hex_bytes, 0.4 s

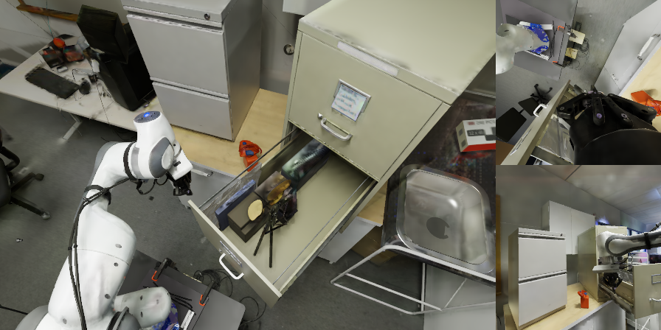R -226 841 424, 14 98 -15, 10 13 99, 0. Camera 1109, -1 83 55, 100 1 0

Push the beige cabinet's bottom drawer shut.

7955196F36753E14EEFFF
